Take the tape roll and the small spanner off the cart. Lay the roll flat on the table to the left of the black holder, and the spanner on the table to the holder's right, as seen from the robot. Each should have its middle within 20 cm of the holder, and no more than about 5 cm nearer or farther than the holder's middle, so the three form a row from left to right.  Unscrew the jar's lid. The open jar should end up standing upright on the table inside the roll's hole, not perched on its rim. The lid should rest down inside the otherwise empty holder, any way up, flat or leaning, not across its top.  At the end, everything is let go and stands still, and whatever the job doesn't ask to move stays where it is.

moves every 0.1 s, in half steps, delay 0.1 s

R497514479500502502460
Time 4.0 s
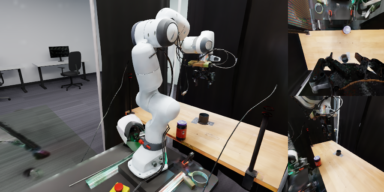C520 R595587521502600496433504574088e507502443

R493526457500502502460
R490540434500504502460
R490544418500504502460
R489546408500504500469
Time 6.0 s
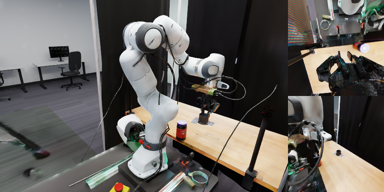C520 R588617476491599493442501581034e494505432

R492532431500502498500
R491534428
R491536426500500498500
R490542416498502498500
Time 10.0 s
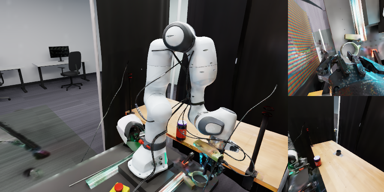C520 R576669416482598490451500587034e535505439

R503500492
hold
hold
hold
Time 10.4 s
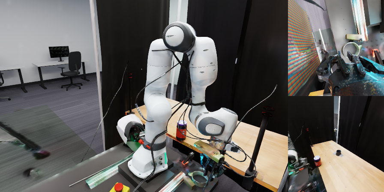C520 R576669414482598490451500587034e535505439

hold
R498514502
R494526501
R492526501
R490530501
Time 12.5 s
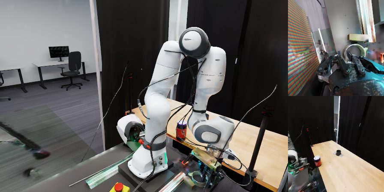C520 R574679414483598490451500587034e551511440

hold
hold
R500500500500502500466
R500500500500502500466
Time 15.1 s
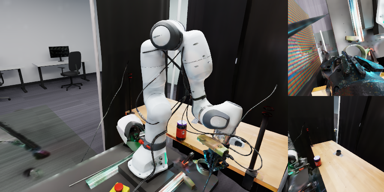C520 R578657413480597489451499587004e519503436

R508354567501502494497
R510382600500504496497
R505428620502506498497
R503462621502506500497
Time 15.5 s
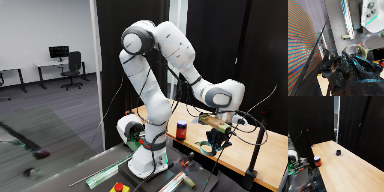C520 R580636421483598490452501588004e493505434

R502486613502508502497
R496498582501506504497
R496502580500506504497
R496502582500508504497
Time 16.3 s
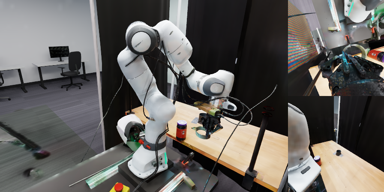C520 R582632448484598492457500590004e493505433

R511502594500508504497
R511504576500506504497
R510506580498506504497
R514506584498506502497
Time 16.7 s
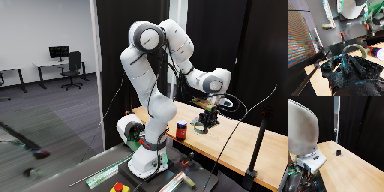C520 R583632460483598492459500591004e498504434

R514506596500508502497
R513506578500506502497
R512508580500506502497
R514508584500508502497
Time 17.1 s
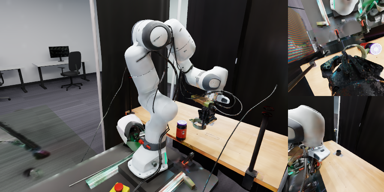C520 R584632471482598493461500592004e503503437

R514506598498508502497
R512508580498506502497
R512508582498506502497
R514510586500508504497
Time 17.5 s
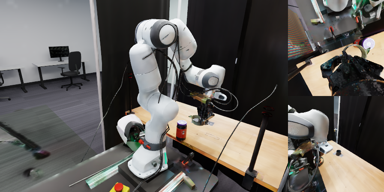C520 R586632483483598493463500593004e508502441

R514508598500508502497
R512508580500508502497
R512510582498508502497
R512510586498508502497
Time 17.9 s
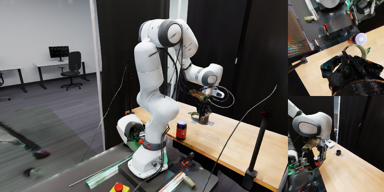C520 R587632494482598494466500594004e514502445

R512508598498508502497
R510508582498506502497
R510510584500506504497
R511510588500508504497
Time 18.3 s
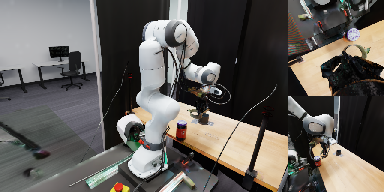C520 R589632506482598494468500595004e519502451

R512510598500510504497
R508510580498508502497
R508510584498508504497
R507510588498508504497
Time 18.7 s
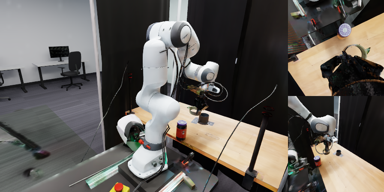C520 R590632517482598495470499596004e524503456

R510508598498508504497
R506508579498506504497
R504508581496506503497
R506508585495508505497
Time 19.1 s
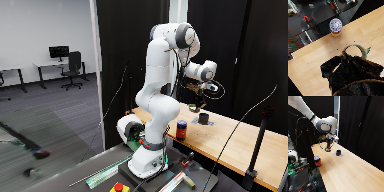C520 R592632529483598496473499596004e529505462

R504506595495508505497
R503506577495508505497
R502508581495508505497
R502508585495508505497
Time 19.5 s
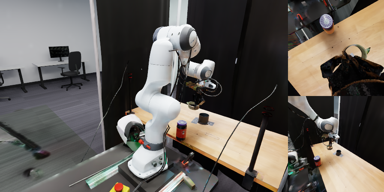C520 R594632541483598497475499597004e534508468

R502506595495508505497
R501508577495506505497
R502508579495506505497
R504510583495508505497
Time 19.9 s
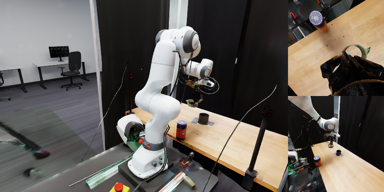C520 R595632553483599498477498597004e538511474

R504508595495508505497
R501508577493508505497
R500510581493508505497
R502510585493508505497
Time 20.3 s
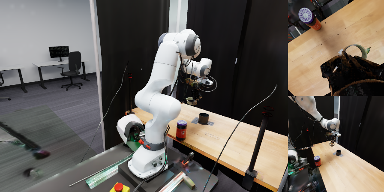C520 R596632564482598499480498598004e542515480

R504510595493508505497
R503510577494506503497
R505524577494506503497
R504538579494506503497
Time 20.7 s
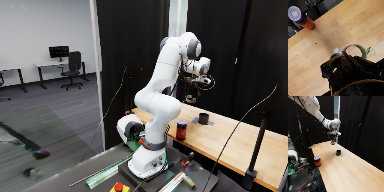C520 R597632576481598499483497599004e546521487

R506546583494506503497
R503568573494504503497
R501586559492504503497
R501588542492504501497
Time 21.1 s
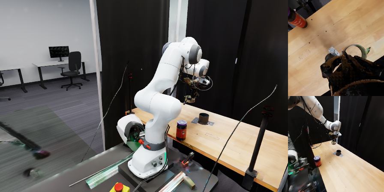C520 R598637586480598500485497599004e549528493

R501594528494502499497
R502598520
R500592514
R499594512
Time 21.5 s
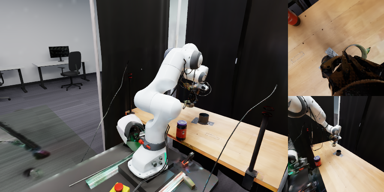C520 R599650589479598499486498599004e553535499

R499590510
R499584510
R499566510
R499558510
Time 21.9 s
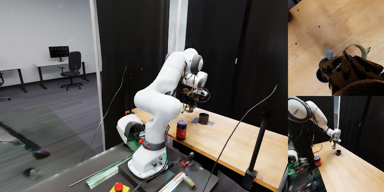C520 R598662589479598499487498599004e555541502

R501548510
R499544510
R499540508
R499536508
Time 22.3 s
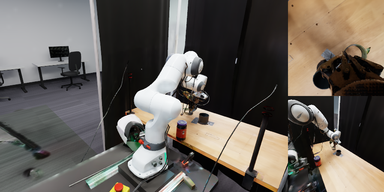C520 R599668590479598499488498599004e556544503

R499534506
R499534506497496496497
R499534506497496496497
R499534506497496496497
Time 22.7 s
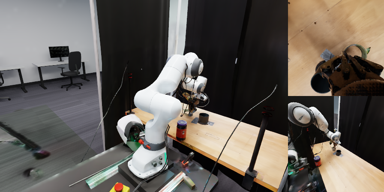C520 R599671590478598499488498599004e557546504

R499528506497496496497
R499522506497496496497
R499518506497496496497
R499516506497496496497
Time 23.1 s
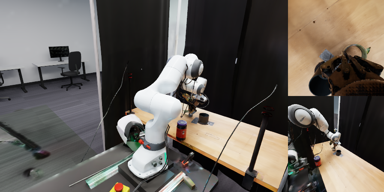C520 R599673590478598499488499599004e557547504

R498514504497496496497
R498516504497496496497
R498514502497496496497
R502510500
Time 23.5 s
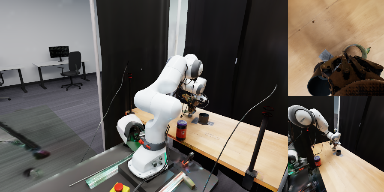C520 R598674590479598498488499599004e557548505

R504506500
R504500499
R504500499
hold
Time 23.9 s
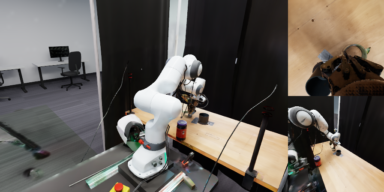C520 R598675591480598497486500599004e556549506

hold
hold
hold
R498500498500502500528
R498500498500502500528
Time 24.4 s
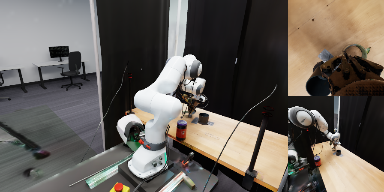C520 R599675591480598497486500599005e556549506

R498500498500502500525
R498500498500500500516
R498500498500500502506
hold
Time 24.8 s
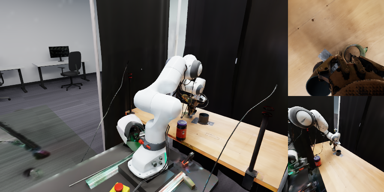C520 R599675591481598497486500599032e556549506

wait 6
R496472501
R498446500
R491402493500496500500
R482364482500492500500
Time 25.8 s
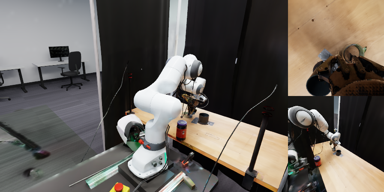C520 R599673591480598498487500599031e556547505

R461376459500480500500
R440404434498470500500
R433440423498466500500
R426468412498462500500
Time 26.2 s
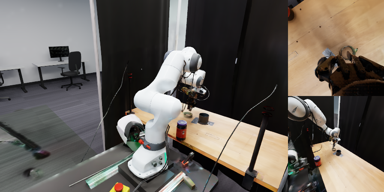C520 R595657590481598497479499598031e552537501

R424480410500460498500
R433484419502462498500
R433484419504462497500
R432482417504460497500
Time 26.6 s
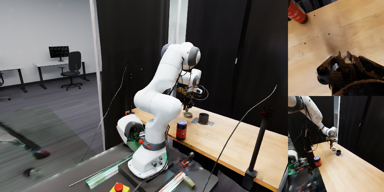C520 R585655580481598492461500592031e548529496

R439482422504462497500
R437480420506462497500
R435478419507460495500
R443480424507462495500
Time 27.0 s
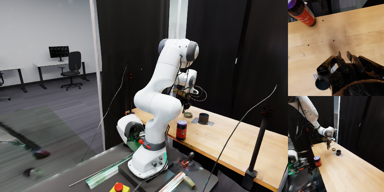C520 R575655571482598490445499584031e543522490

R439480420507462495500
R437480420507460495500
R445480425507464495500
R443480422507462495500
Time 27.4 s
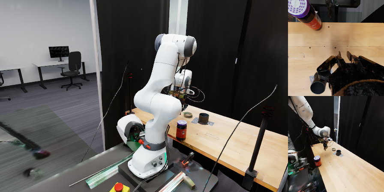C520 R566654562485598488431498572031e537516484

R441480420507460495500
R447482425507462495500
R443480424507462495500
R441480422507460495500
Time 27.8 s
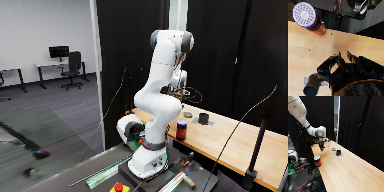C520 R556653553487598487419497558031e531511478

R448480429507464495500
R445480427507462495500
R443480426507460495500
R446482433507464495500
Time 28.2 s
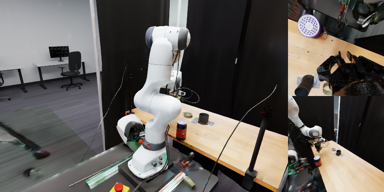C520 R547652544490598485409498542031e525507472

R442480430509462495500
R438480428508460497500
R444480435510464497500
R440480432510464497500
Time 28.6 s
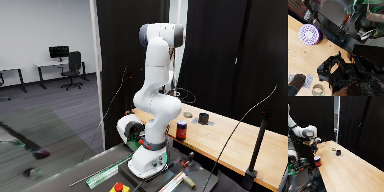C520 R538651535495599484403499524031e518504464

R438480432510464497500
R443482437510466499500
R445500439510468499500
R449518439510468499500
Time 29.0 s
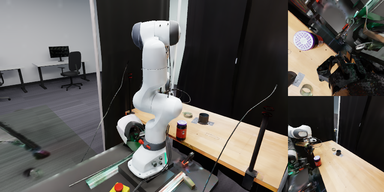C520 R529651526498599484400499506031e510502456

R455530442510470499500
R465544453510478499500
R480550467508484501500
R489552478508490501500
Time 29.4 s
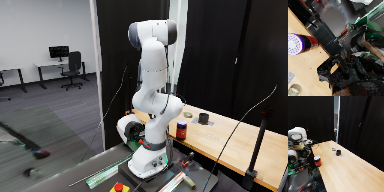C520 R522656518501599486400500492031e507502453

R492550487506492503500
R495542491504494502500
R500538496
R504532499
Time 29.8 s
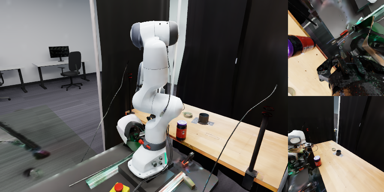C520 R520662515501599488401499488031e510503458

R506528499
R504526500
R504524500
R504522502
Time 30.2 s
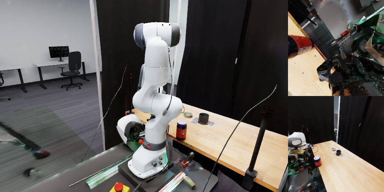C520 R520666515501599488401499487031e513504464

R504520502
R503514504
R503508504
R505504507
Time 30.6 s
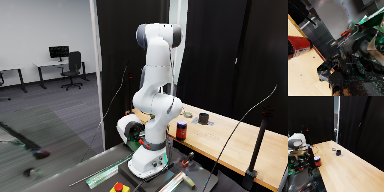C520 R520669514501599487401499487031e515505467

R505500509
R507500509
R507500509
R505500505
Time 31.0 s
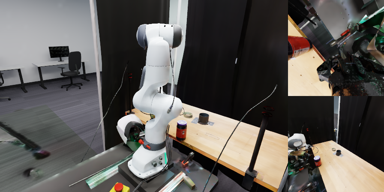C520 R520669514501599488401499487031e516505468

R504500502
hold
hold
hold
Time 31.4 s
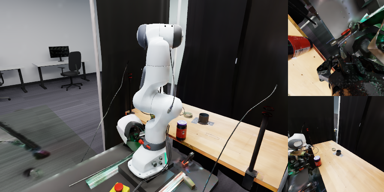C520 R521669515501599489401499488031e517505468

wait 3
R500518498
R500534498502500498500
R499534496
R495538495
R492536499
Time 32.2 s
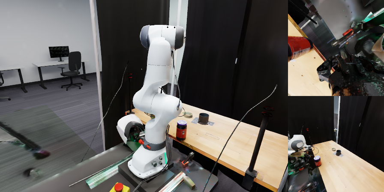C520 R522672514502600490401501487031e520506472

R494534503502502502500
R493526505
R493524505
R493520505
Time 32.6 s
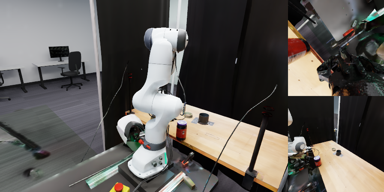C520 R521677513501600491401500488031e525509478

R495516505
R495514505
R495512505
R495510505
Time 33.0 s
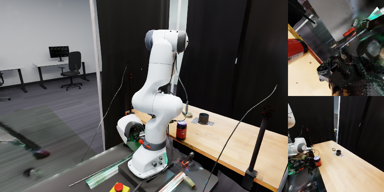C520 R521679513500600491401499489031e526511482

R495510505
R497510506
R497508506
R497506506
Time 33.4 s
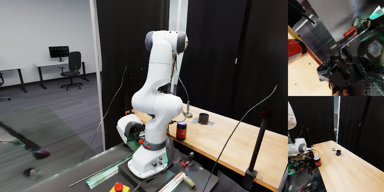C520 R521681513500600491401499489031e526512484

R495504507e505504507
R495502507e506502503
R497500506
R499500506
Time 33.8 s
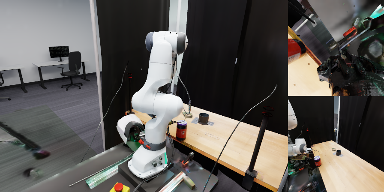C520 R521681513501600491401500488031e526513485

R500500504
R498500502
hold
hold
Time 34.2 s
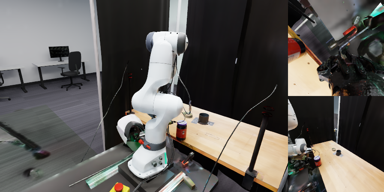C520 R521681514500600491401499489031e527513485

hold
hold
R502500498498500498469
R502500498498500498469
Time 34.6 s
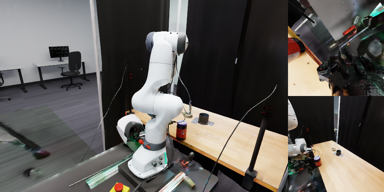C520 R520681514500600491401499489030e527513485

R502496498498502498473
R508496497498502498482
R508496497498502498483
R508496497498500498483
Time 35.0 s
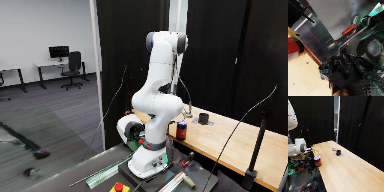C520 R520681514500600492401499489018e527513485

R506496497
R506496497
R506496497
R506496497
R506496497
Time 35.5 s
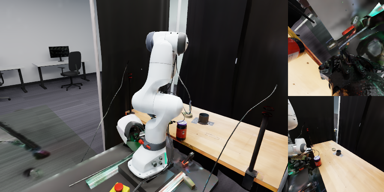C520 R520681514501600491401500489018e527513485

R504496499
hold
hold
hold
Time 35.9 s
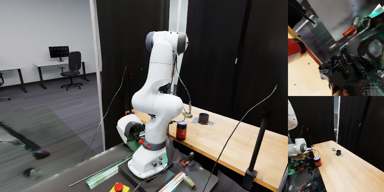C520 R521681514501600490401500489018e527513484

hold
hold
hold
R496500498
